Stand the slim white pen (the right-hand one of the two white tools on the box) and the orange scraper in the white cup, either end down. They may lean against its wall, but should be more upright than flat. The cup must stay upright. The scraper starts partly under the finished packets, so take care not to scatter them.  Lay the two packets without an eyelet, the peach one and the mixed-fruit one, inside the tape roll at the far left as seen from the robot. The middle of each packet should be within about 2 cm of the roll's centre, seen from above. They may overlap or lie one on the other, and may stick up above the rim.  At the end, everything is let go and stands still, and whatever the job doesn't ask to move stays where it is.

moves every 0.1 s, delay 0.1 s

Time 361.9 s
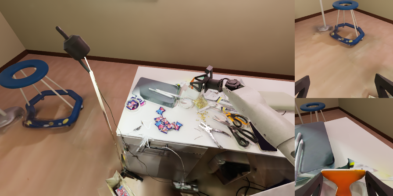C548 R568645416426531559563501578059e634625278 L411650260440536572577502563089e517639141 E460548

R500500500500500500514
R499499501501500500510
R499499501501500500505
hold
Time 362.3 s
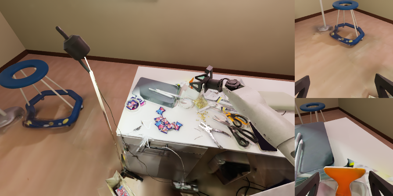C548 R568644416426530559563501578069e634625278 L411650260440536572577502563089e517639141 E460548

hold
hold
R501500500500500500507
R500500500500500500507
R500500500500500500505
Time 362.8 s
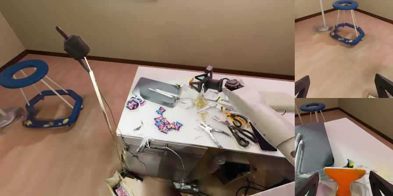C548 R568644416426530560563500578072e634625278 L411650260440536572577502563089e517639141 E460548

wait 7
R501500499
R502499498
R504499496
R505499495
R507495494
R508493493
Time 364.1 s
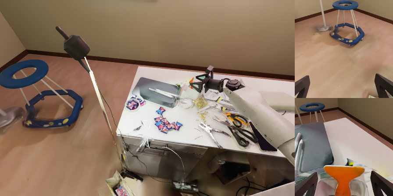C548 R569644416426530560563500578074e634625277 L411650260440536572577502563089e517639141 E460548

R507489493
R508489493
R507485493
R506480493
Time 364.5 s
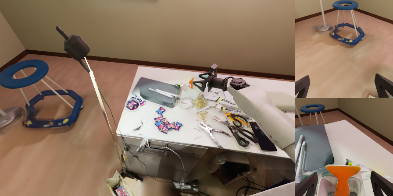C548 R572640414426530560563500578074e637624275 L411650260440536572577502563089e517639141 E460548

R502482493499500498500
R499485493499500496500
R494494492498499492500
R490498491498498488500
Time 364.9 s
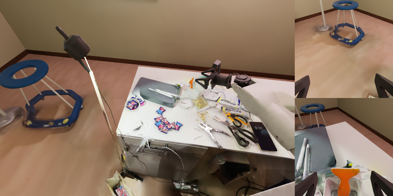C548 R573633411427533560563499577074e640622274 L411650260440536572577502563089e517639141 E460548

R487500489498498484500
R483501486497498481500
R482504482497497480495
R482504480498497481495
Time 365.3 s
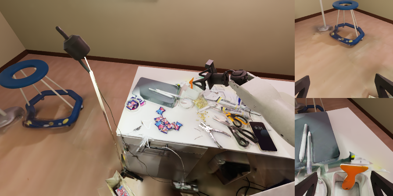C548 R568633407436551557561488579074e645616276 L411650260440536572577502563089e517639141 E460548

R482506478497497481493
R481508476497497481493
R482507476497497480493
R483506477498498480493
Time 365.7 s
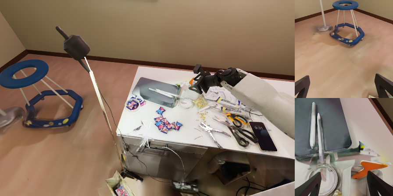C548 R561637398450568553553476581063e650609281 L411650260440536572577502563089e517639141 E460548

R482505478498497481493
R482505479498497482493e506472530
R485505486498498485493e510456539
R486503492499498488493
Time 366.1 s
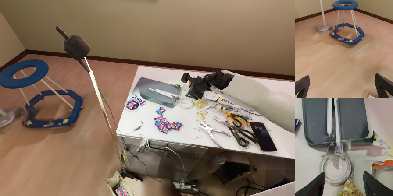C548 R554641388468581549544467584052e652600289 L411650260440536572577502563089e517639141 E460548

R491507499500498491493e506450541
R494515500499499492493e500462534
R495519502499499495493e497474526
R496512509500499498493
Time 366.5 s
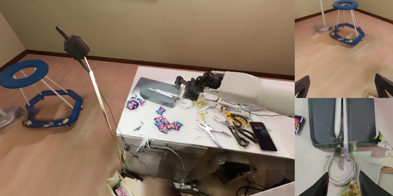C548 R551645387475585547539464585041e654586302 L411650260440536572577502563089e517639141 E460548

R497501510501500500493
R496500509501500500493
R497505506e498479517
R496506505e498474519
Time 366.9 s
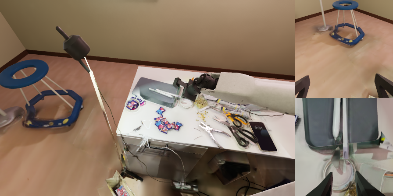C548 R550649390476584548540464584031e653583306 L411650260440536572577502563089e517639141 E460548

R500501507
R499500507
R497503505e497483512
R498505504e496479515
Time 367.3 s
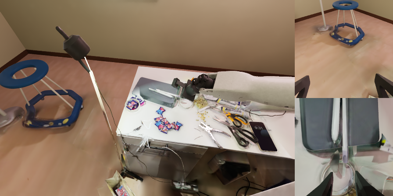C548 R549650391476584548539463584030e652577310 L411650260440536572577502563089e517639141 E460548

R500499506
R497492510
R497497505e497487509
R499501502e498487508
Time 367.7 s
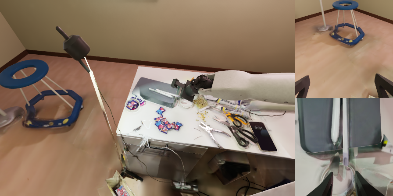C548 R549652392476584548539463584030e651572314 L411650260440536572577502563089e517639141 E460548

R501498502
R499493506
R499497502
R499498501
